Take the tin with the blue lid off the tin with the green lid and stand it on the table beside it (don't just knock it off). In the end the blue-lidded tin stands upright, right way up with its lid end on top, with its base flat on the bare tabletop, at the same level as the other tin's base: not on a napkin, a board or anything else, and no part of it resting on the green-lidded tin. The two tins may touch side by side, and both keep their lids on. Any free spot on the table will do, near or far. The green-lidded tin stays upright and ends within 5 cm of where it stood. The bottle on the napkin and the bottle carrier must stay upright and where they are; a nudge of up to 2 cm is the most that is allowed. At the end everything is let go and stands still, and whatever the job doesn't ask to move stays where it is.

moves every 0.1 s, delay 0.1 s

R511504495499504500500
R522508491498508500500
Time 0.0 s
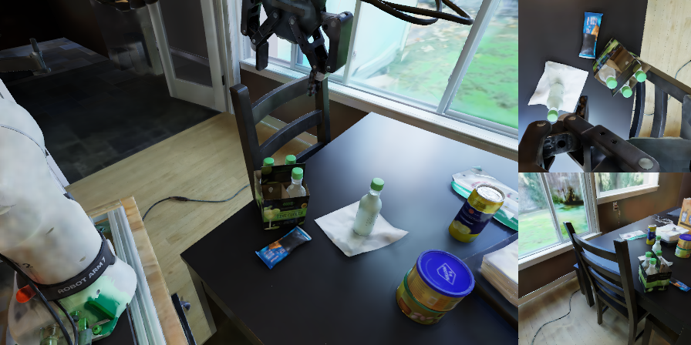C540 R513541347495599516425486565089e404472295

R535512485498511500500
R545515481497512500500
R549515479496511500500
R552515479496511501500
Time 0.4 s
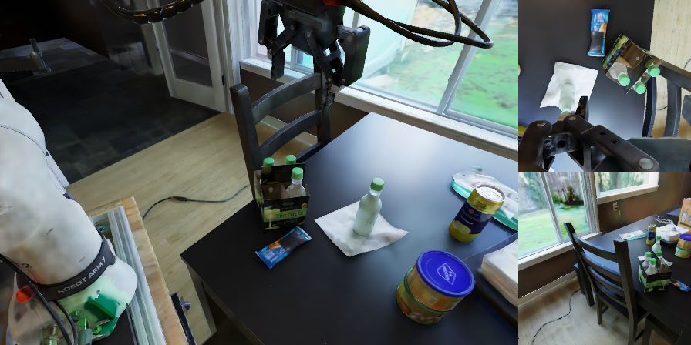C540 R520545344497599516431486571089e408471297

R553515479496511501500
R552515479496511501500
R553515480496511500500
R552516481496511500500
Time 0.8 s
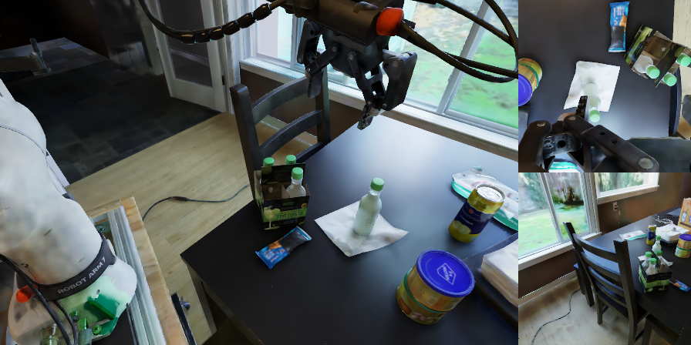C540 R532550338498599514438488577089e418469303

R551515482497511500500
R551516482498511501500
R552517483498511501500
R551517483498511501500
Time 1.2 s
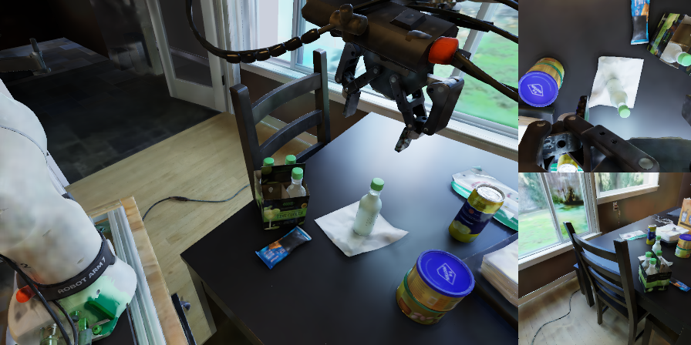C540 R545556333499599510445491583089e428469308

R552519484498511500500
R552520484498511500500
R550521484498511500500
R550522483498511500500
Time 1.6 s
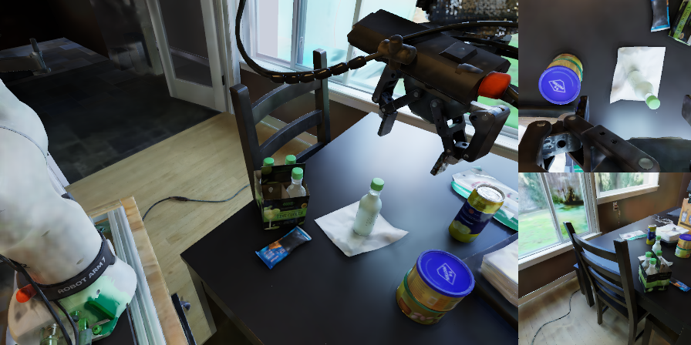C540 R557562328499600508453492588089e440470314

R550523483498512500500
R549523484499511500500
R549525484498511500500
R549527484498511500500
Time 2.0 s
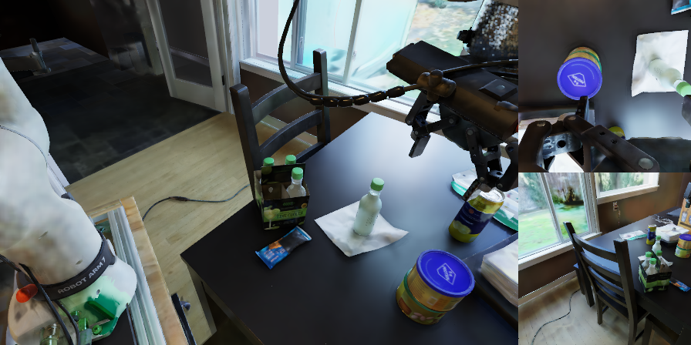C540 R569570323499600506462494592089e453475320

R548528484498511500500
R546531485498511500500
R545533485498512499500
R543533486498511499500
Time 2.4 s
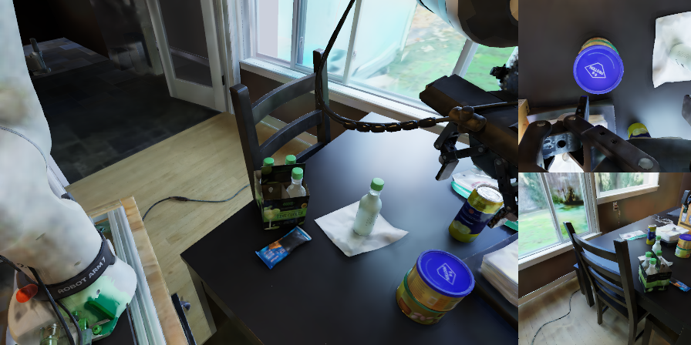C540 R579578319499600504470496595089e463480323

R539536487498511499500
R535536489498511499500
R531533491499510499500
R527529493499509499500
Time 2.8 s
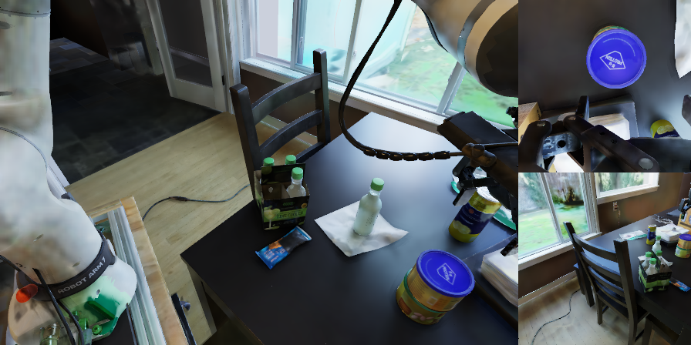C540 R587589316500600502479498598089e472487326

R521517496500506499500
R517513497500506499500
R514511499500506499500
R512511499500506499500
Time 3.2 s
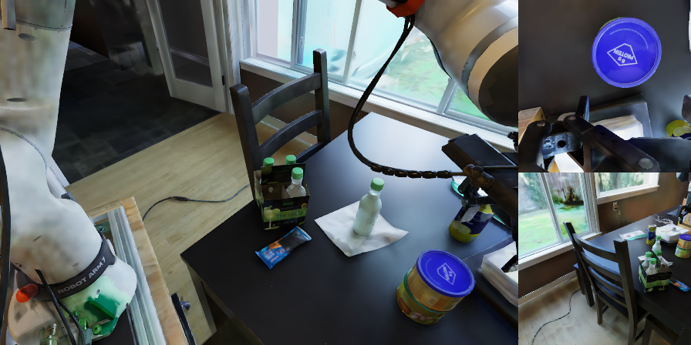C540 R590596315499600500484500599089e477492327

R511511499500506498500
R511510499500505498500
R510510499500505498500
R509509500501505499500
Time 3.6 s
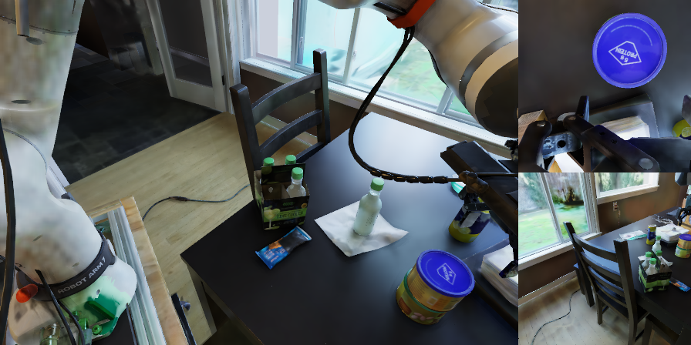C540 R591599314499600499488501599089e479494328

R509509500501505499500
R509507500501504499500
R509504500501503499500
R509501500501503498500
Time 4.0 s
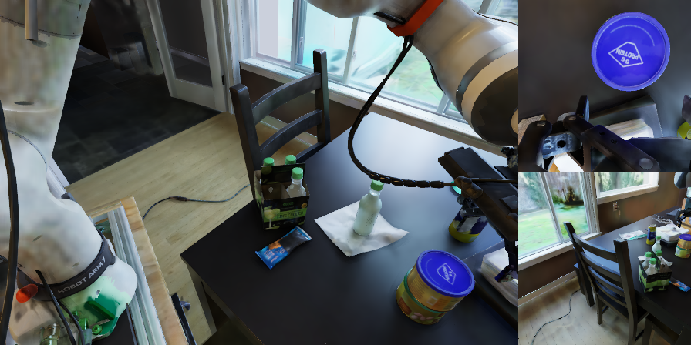C540 R591602314499600499490501600089e480495328

R509500500501502498500
R509499500
R508499500
R507499500
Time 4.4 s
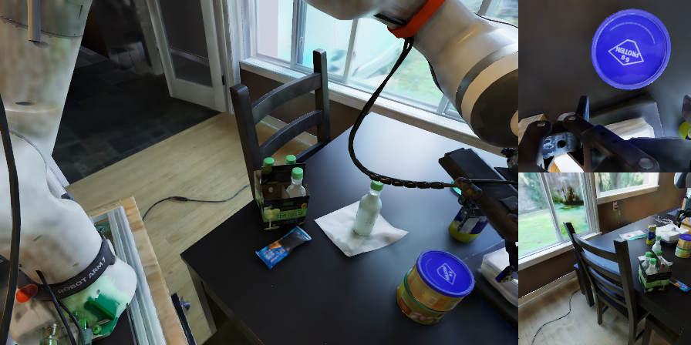C540 R592602314500600499491501600089e480495328

R505500499
R503501500
hold
hold
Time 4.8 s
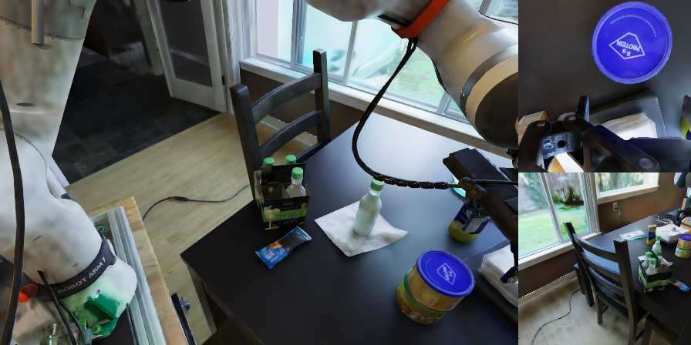C540 R594602314501600500492500600089e481496328

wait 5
R498512500
R498525500
R497538500
R495548499
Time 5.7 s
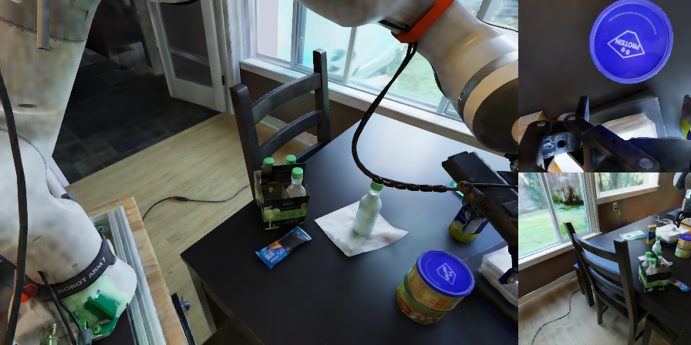C540 R594605315501600500493500600089e482497328

R491546498
R488541498
R482529498
R477518499
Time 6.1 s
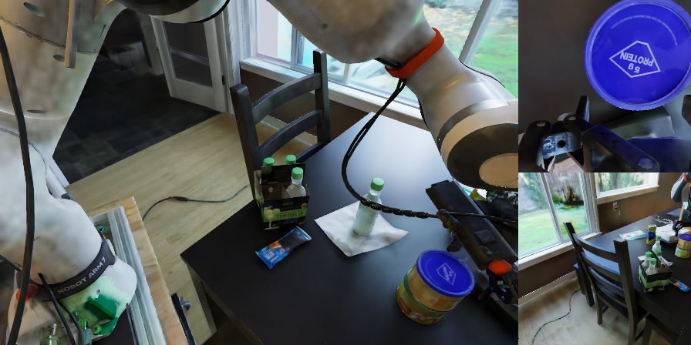C540 R593619314500600499494501600089e485501329

R472508499
R468501499
R467496501
R467493503
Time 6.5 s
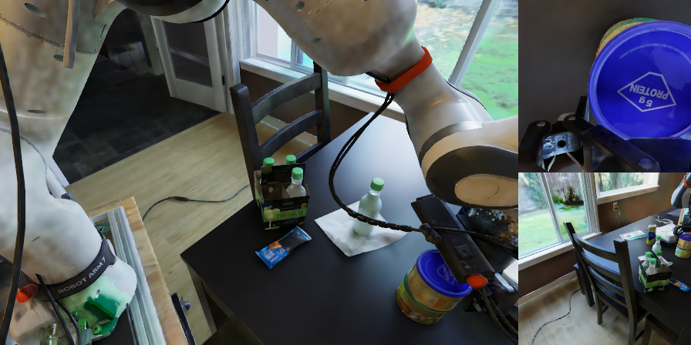C540 R588624313500600499495501600089e485501329

R473492503
R478492503
R483493502500497500460
R486494501500497500460
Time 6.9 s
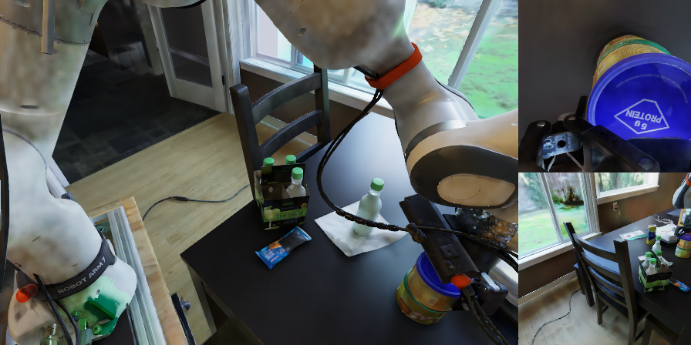C540 R584623313501600500495500600087e482497329

R488495501500497500460
R488496500500497500460
R489496500500498501460
R491496500500499501460
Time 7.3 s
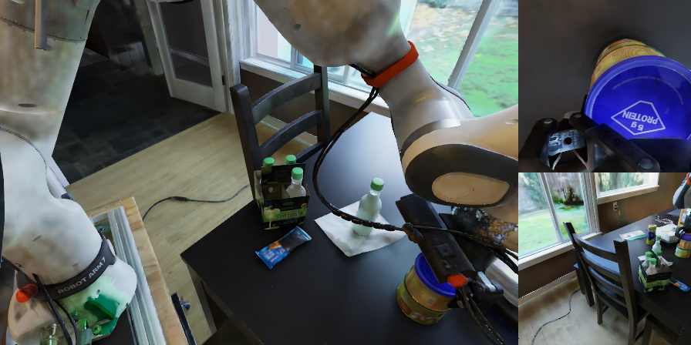C540 R583623313501600500493500600082e481496329

R496496500
R500496500
R502497500
R503498499
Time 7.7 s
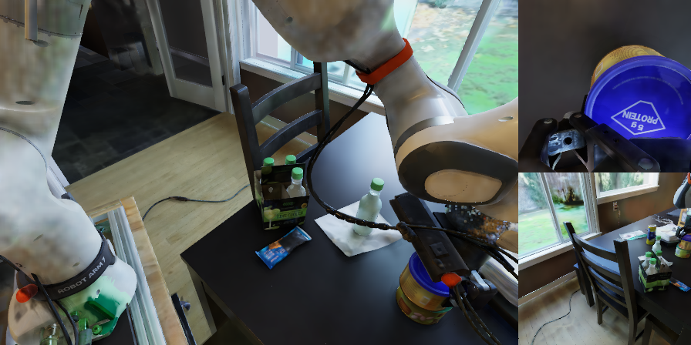C540 R580622314500600500493500600082e480495329

R504494499
R505489500
R505477500
R504467501
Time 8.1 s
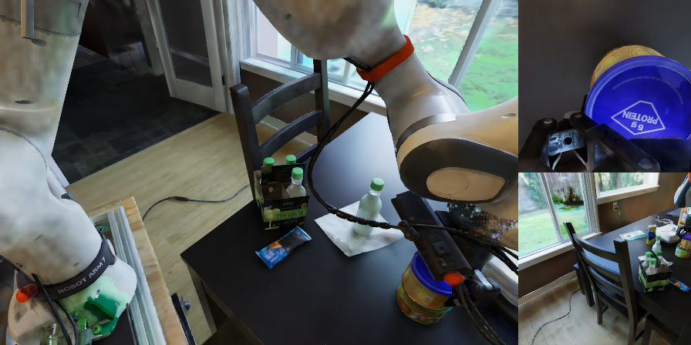C540 R581621313501600500493500600082e479494329

R502472501
R501481500
R500491499
R500499497498500502490
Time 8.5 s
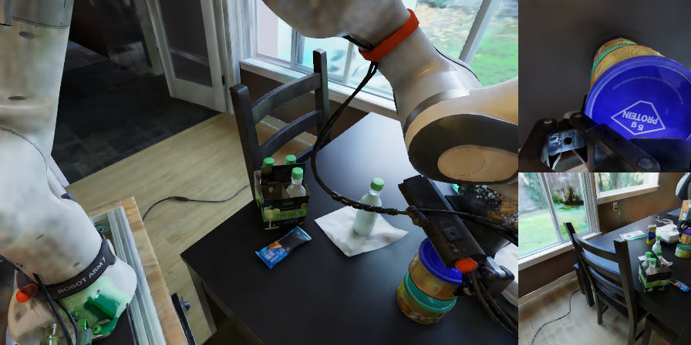C540 R582613314502600502493498600082e476491328

R499502497497500502490
R499502497497500502490
R500502497
R501501498
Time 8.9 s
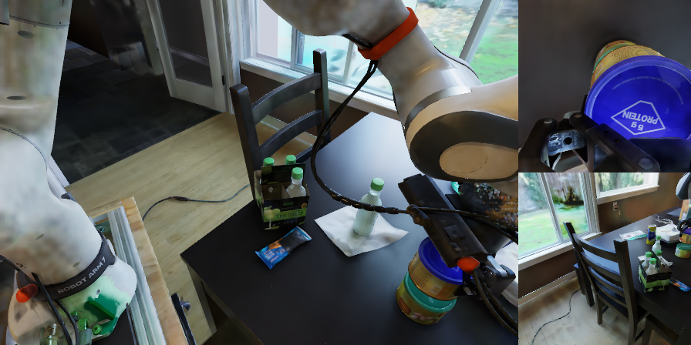C540 R581613314501600501492500600082e476491328

R503501499
R503501500
R504501500
R503501500
